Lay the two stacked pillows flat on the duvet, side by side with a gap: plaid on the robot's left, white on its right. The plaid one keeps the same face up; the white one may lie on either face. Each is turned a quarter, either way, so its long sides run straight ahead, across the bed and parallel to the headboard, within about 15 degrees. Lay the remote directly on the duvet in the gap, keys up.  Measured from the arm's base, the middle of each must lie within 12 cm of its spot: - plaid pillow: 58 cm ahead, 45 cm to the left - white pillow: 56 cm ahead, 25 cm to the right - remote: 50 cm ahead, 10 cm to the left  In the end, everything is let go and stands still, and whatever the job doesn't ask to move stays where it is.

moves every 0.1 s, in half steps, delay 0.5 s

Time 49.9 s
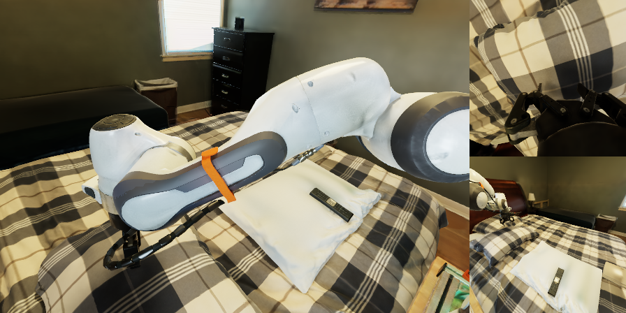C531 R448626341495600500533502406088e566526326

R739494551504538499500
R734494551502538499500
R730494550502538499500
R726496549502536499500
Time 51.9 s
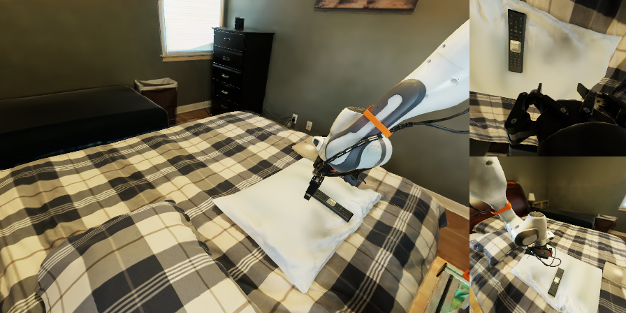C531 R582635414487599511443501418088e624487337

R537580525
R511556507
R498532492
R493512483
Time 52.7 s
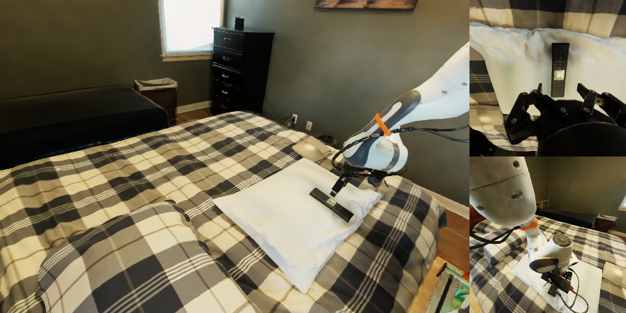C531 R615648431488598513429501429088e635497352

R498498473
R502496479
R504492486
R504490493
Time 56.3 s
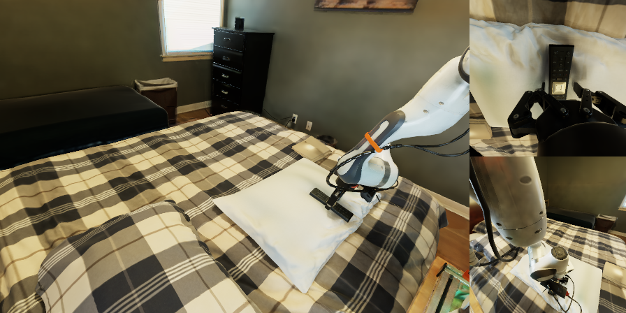C531 R614663429487599511431499428068e636507362

R500498500500500500460
hold
hold
hold
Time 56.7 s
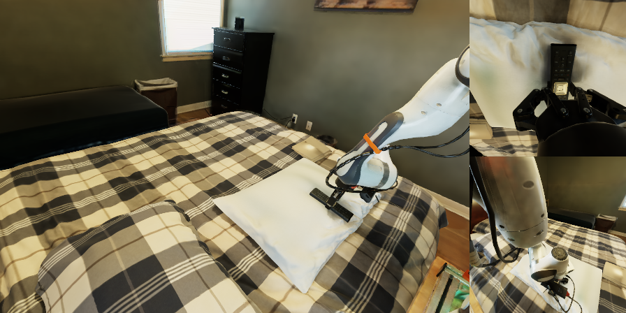C531 R614664430487598512431500428049e636508363

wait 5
R498478499
R496458495
R489420484
R481386472
R444386438496502499490
R413398405491504497490
R382428377488506495490
R365456363488508493490
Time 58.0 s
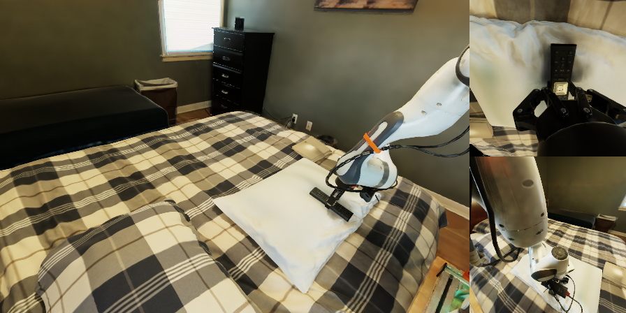C531 R614663431487598513431501428049e636507362

R365474363488508493490
R370482368489510491490
R377482376489510491490
R381482381491510490490
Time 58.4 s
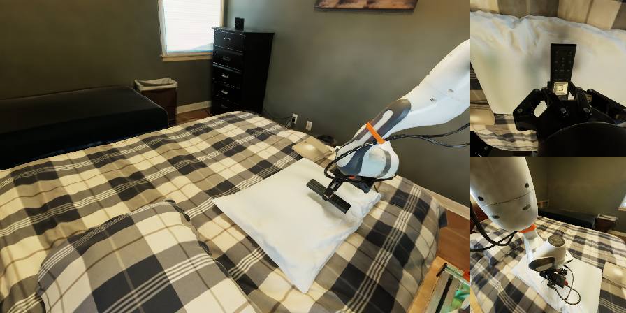C531 R607652430487598514431501427049e633500355

R382482385491510490490
R384482386491510490490
R383482389489510491490
R380482394489510491490
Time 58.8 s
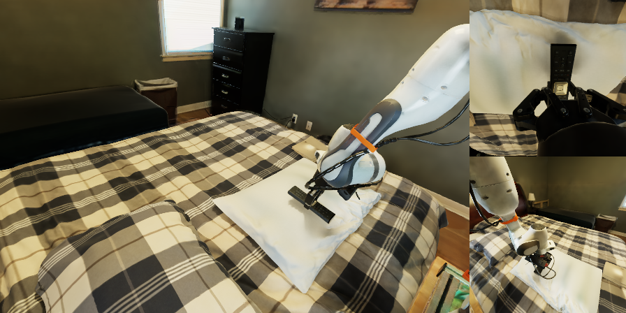C531 R580649411490599510430500429049e617494345

R378482401491510490490
R376486406491510490490
R382508412491510490490
R387530417490510488490
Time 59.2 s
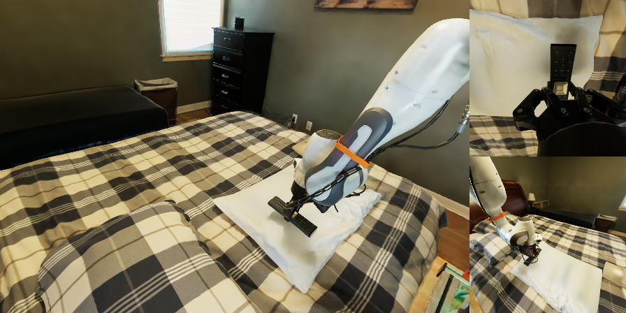C531 R558649394493600507428500431049e604494337

R420576443493508490490
R447612464495506491490
R479634487496506493490
R494642502496506495490
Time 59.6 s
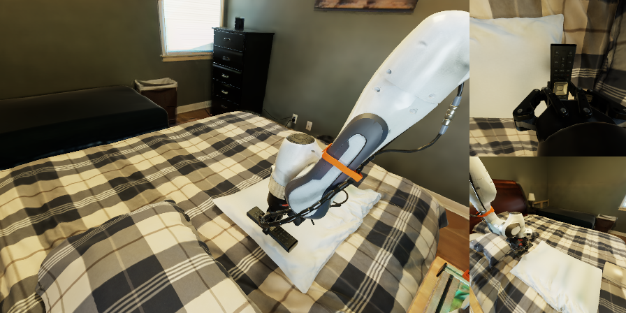C531 R536646378495600503426499433049e595494330

R498620509
R498594509
R497566509
R497548509
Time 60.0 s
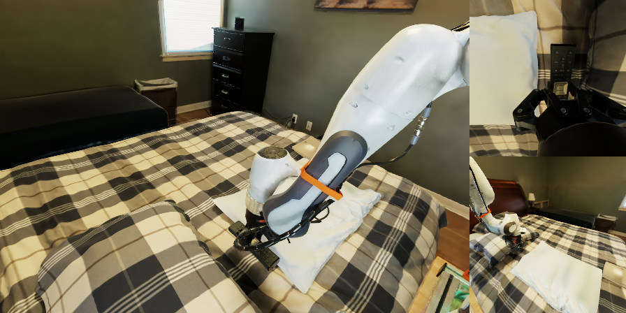C531 R523652368498600501424499435049e587499327

R498528507
R499516504
R501506504
R503502503
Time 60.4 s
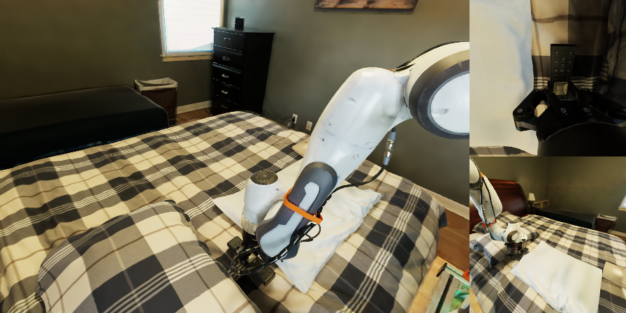C531 R523672367500600500424500435049e577513332

R502502501
R504502501
R504504501
R504504499
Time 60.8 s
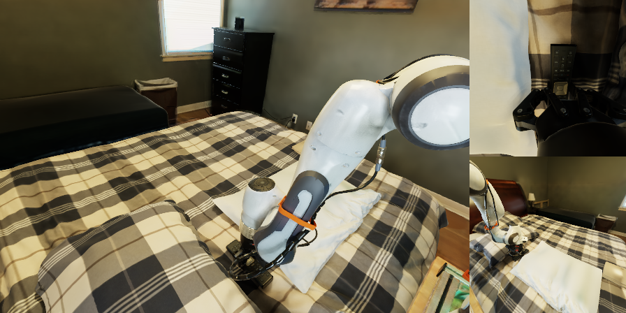C531 R522677368500600500424500435049e575517334

R501502498
R501502496
R501502496
R501502496
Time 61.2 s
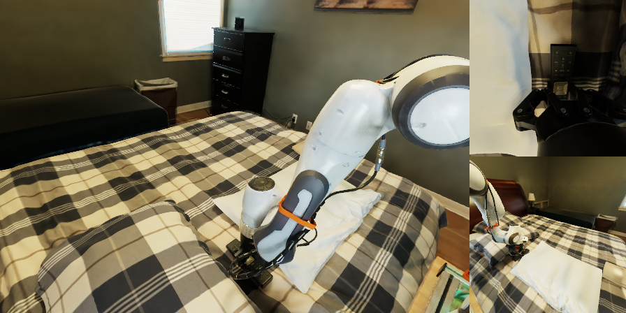C531 R522677368500600500423500436049e575517334

hold
R499500498500498500515
R499500498500498500515
R499500498500500500515
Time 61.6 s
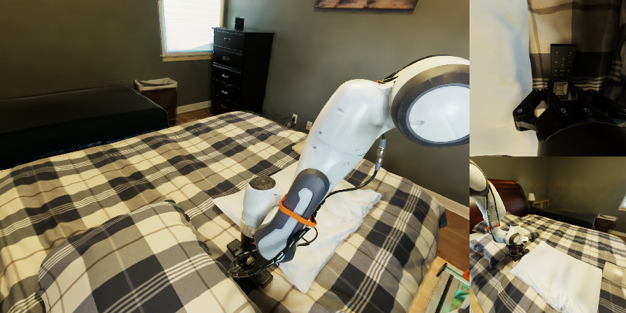C531 R523677368500600500423500437049e575517335

R500500500500500500508
hold
hold
hold
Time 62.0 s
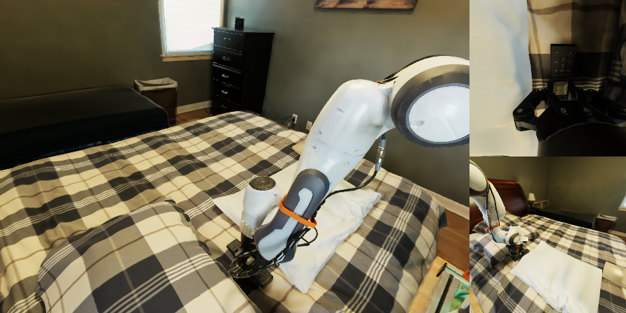C531 R523677368500600500423500437053e575517335

hold
hold
hold
hold
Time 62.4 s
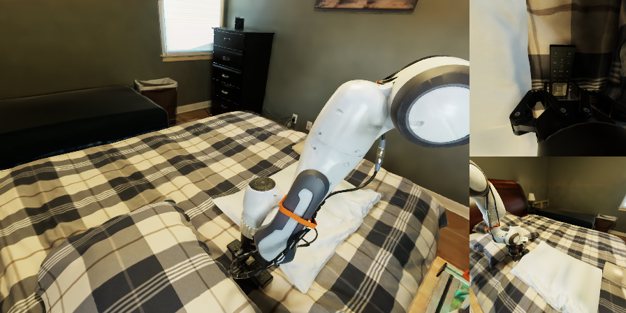C531 R522677368500600499423499437064e575517335

R501476502
R501456502
R502408499
R506364498
R521326500
R534300502
R556322525498516494512
R574352545498530494512
R591406573496548495509
R597450592494560495500
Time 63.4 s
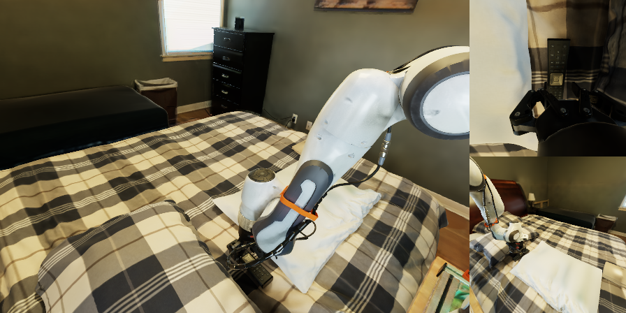C531 R519668370498600501423499437064e579512333

R596480605493568496500
R590496613493572498500
R579498618493574498500
R571502625494574500500
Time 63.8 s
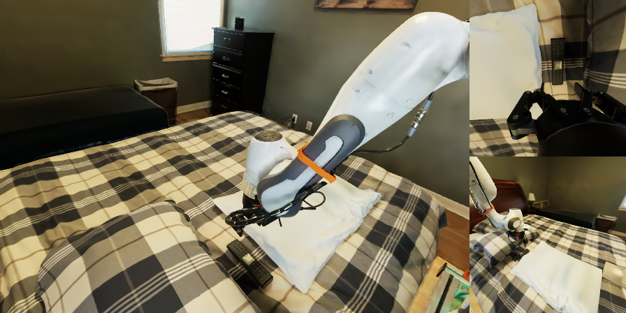C531 R522643378498600502417499444076e590497329

R566506629494574500500
R563510632494574500500
R561512632492572500500
R558512631492572500500
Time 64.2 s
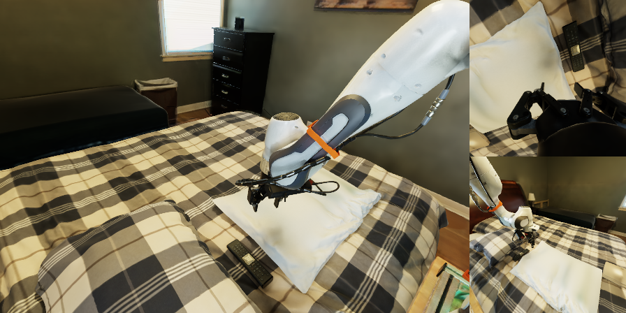C531 R537639397499600503403500475076e596495332

R548512619492566500500
R541510609494560500500
R522510581494546502500
R509510558494534502500
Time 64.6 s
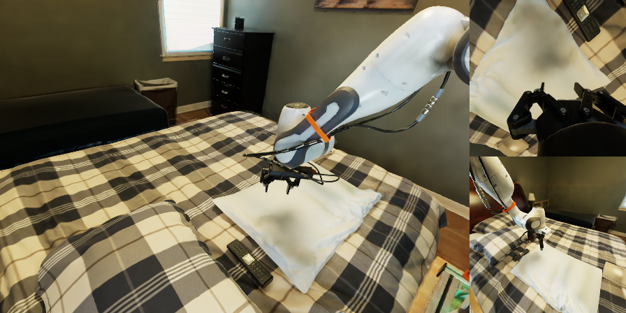C531 R550638418500600503401499513076e597499339

R496508528492520502500
R488506510492512502500
R485504498492506502500
R486502494494504502500
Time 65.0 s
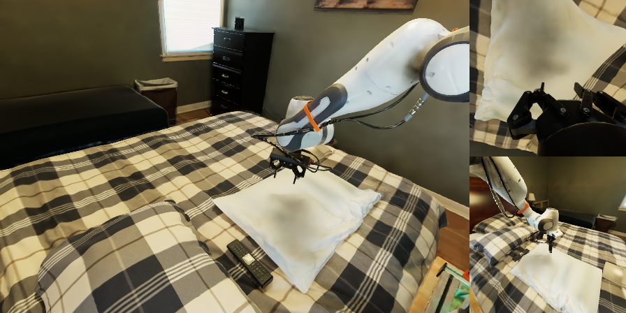C531 R561639438501600503410499544076e597505347

R489500491494504502500
R489500491494504502500
R489500493494502502500
R492500494
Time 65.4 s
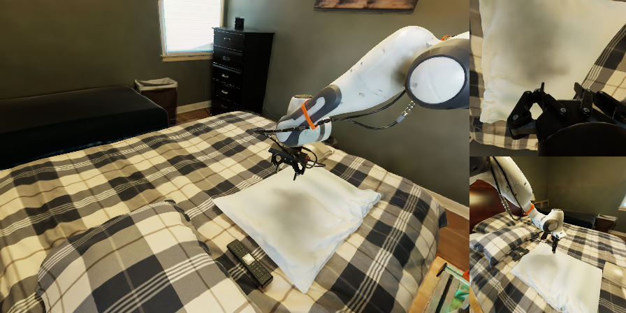C531 R563640444501600503415499553076e597508350

R495500497
hold
hold
hold
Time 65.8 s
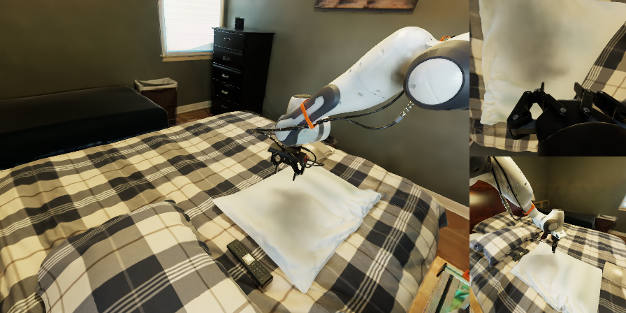C531 R562640444500600501416500555076e597509350

hold
hold
hold
hold
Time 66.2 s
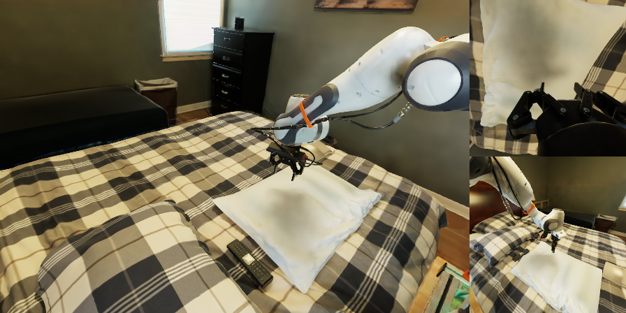C531 R561640443500600500416500555076e596509350

hold
R513510509
R527520519
R547536538
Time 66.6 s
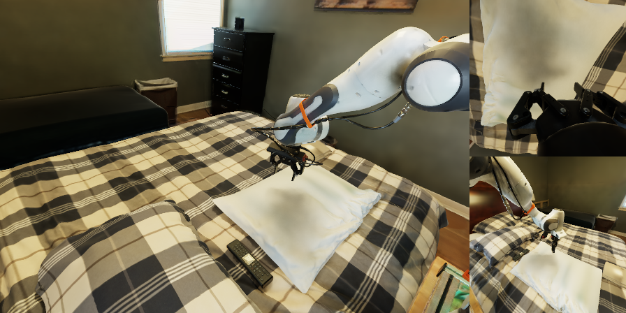C531 R562640443500600500416500555076e596509350

R562548554
R558560554
R546568549
R521574534
R499578523
R486574517506500505500
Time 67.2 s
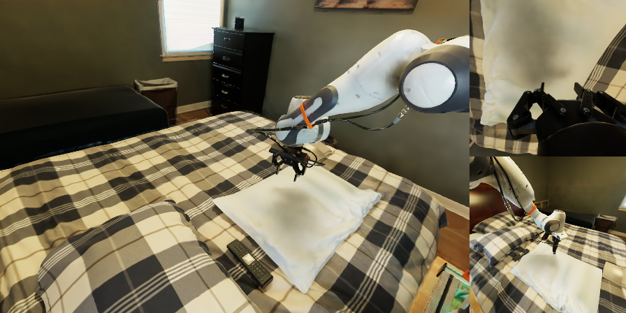C531 R566642445501600499416501555076e597511352

R486570515506500505500
R488560516506500505500
R493554519506500505500
R493536519506502507500
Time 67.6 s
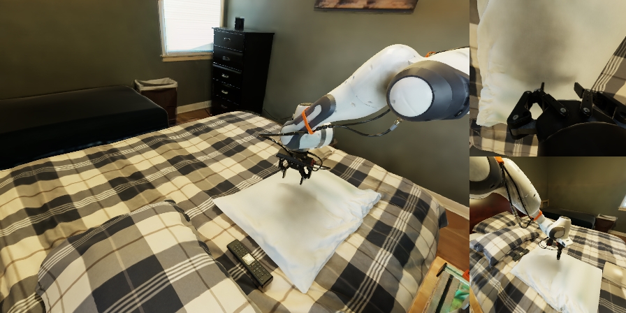C531 R574651450502600498416503555076e598517358

R493522519506502507500
R493510517506502507500
R492502515506500507500
R493500512504500505500
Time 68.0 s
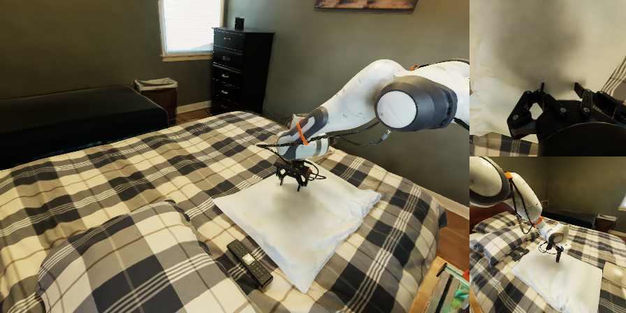C531 R573661450503600498416504554076e596523360

R493502512504500505500
R497502509504500505460
R500502506503500503460
R501502502502500501460
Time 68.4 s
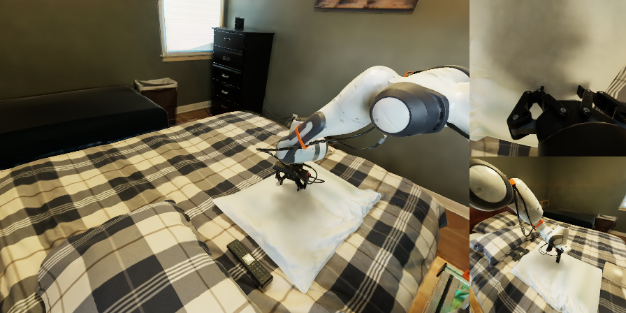C531 R573665450502600498416503554076e596526362

R500502500502500499460
R500502500502500499460
R500502500502500499460
hold
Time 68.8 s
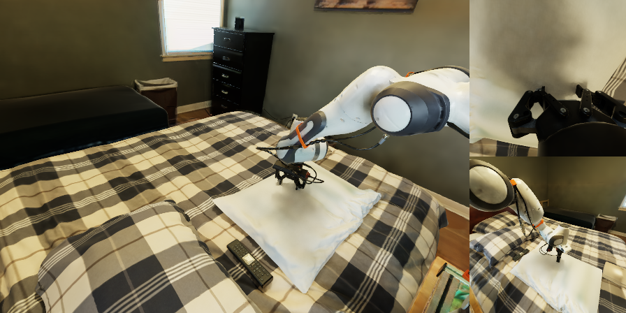C531 R572664452500600499416500555069e597526362

hold
hold
hold
hold
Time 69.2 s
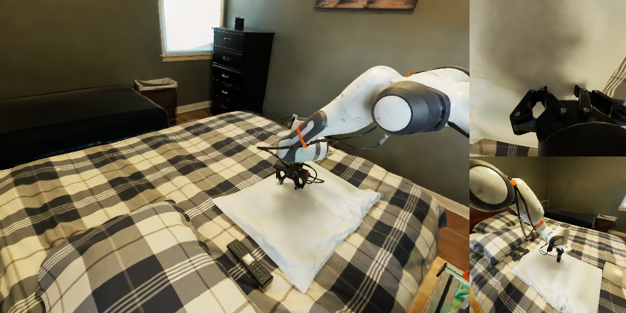C531 R573664452500600499416500555063e597526362

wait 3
R501482498
R501464498
R505430494
R508398491
R519376492499512498490
R531366491497526497490
R549384489494544495490
R561406486491554497490
R561434482491562497490
R559454480489566497490
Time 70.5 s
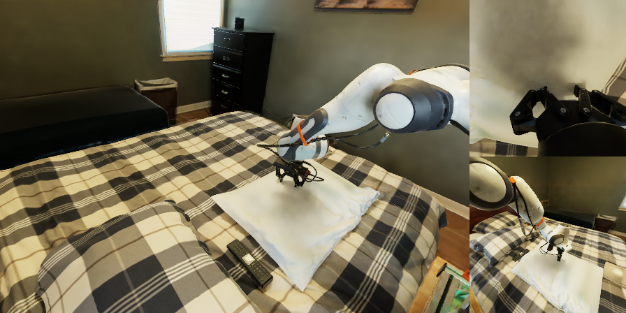C531 R572660454498600502417498555063e598524362

R554466479489568499490
R551470481489570499490
R548470486491570498490
R547472488492570500490
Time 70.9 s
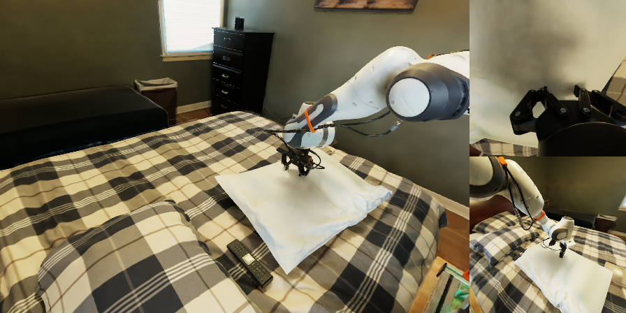C531 R577648458498600504428496570063e600518359

R545474491492570500490
R546478493492570500490
R546480493492570500490
R544480495492570500490
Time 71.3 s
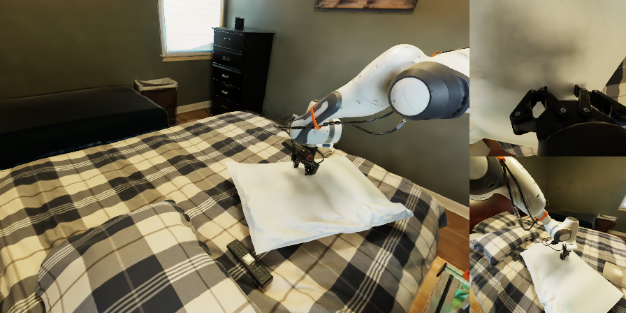C531 R586647459499600504454496589063e601517359

R543488496492570500490
R539494497492570500490
R538516501492570502490
R537534504492570502490
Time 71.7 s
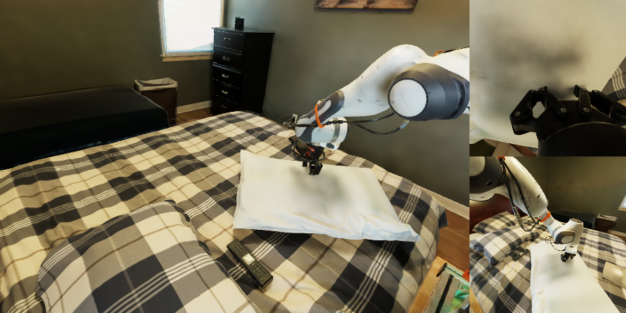C531 R594647461500600504486496599063e602517360

R534544509492564502490
R529548514494560502490
R520540517494548502490
R512528517497536503490
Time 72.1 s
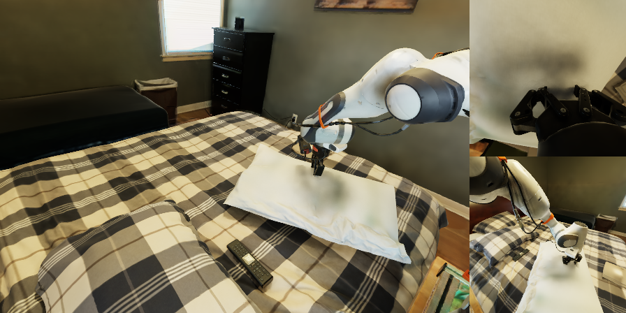C531 R602650462500600504519496598063e602519361

R501520518499522502490
R493516517499514502490
R488504516499512502490
R488502516499512502490
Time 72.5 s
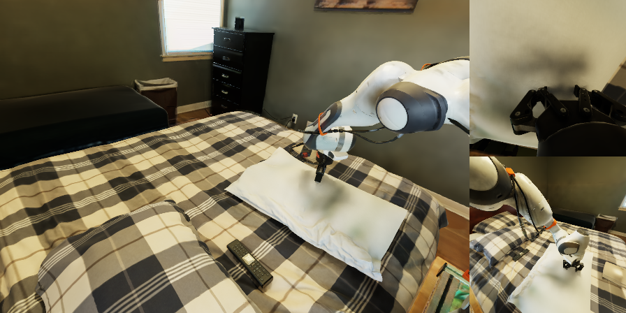C531 R609659461501600501548498588063e602525364

R488502516499510502490
R489502514499510502490
R489502514499510502490
R489502514499510502490
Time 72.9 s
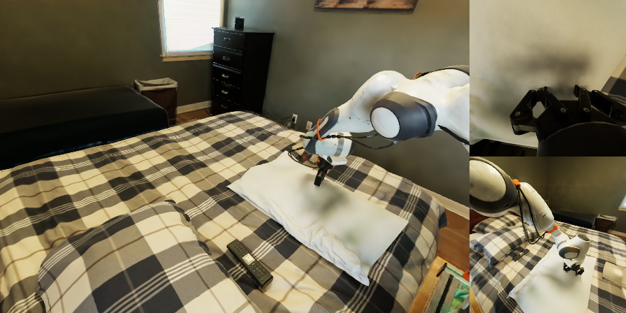C531 R611665461501600500555499584063e602529366

R491502511499510502490
R493502504498506501490
R494502500
R495502497
R495502497
R495502497
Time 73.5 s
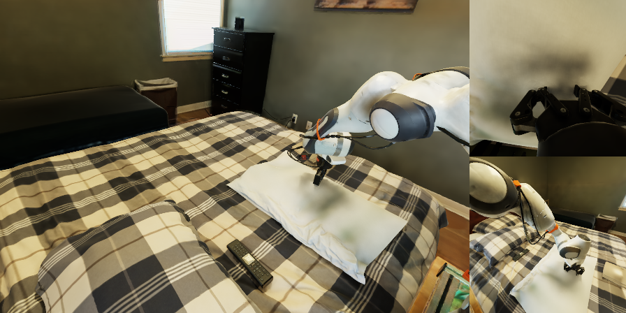C531 R610665463501600501557499582063e602530367

R495502497
R495502497
R495502497
R495502497
R495502497
R495502497
R495502497496504501514
R495502497496504501513
R495502497496504501513
R496500495496502501507
R498496492
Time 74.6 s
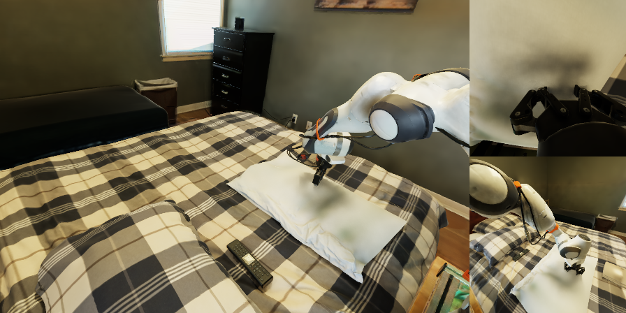C531 R610665463501600501557499582063e602531367

R500492492
R500492494
R503494495
R503494497
